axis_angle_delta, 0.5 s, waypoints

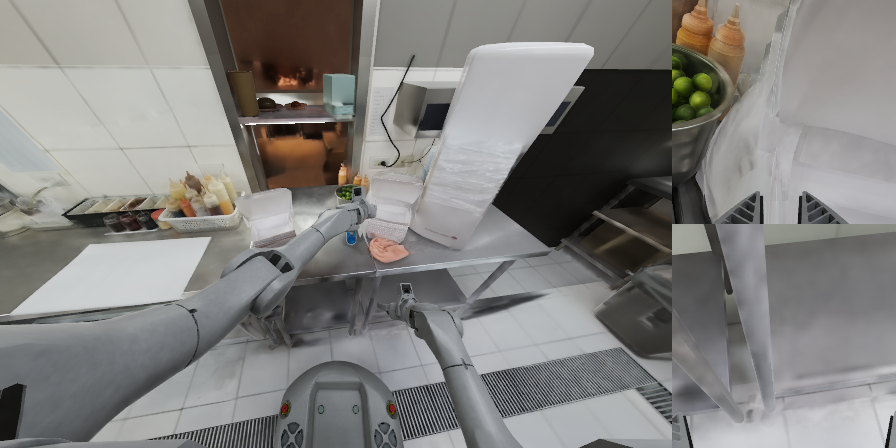R 452 -237 -133, 52 -2 -85, -1 -100 2, 119. L 791 -149 154, 79 -40 -47, -26 -91 32, 21. Camera 63 23 689, 75 -1 -66, 0 -100 1

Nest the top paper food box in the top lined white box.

right position: 0.0 0.0 0.0
left position: -4.3 2.6 4.6; rotation: 0.41 0.62 -0.66 4.7; gripper: 2.2
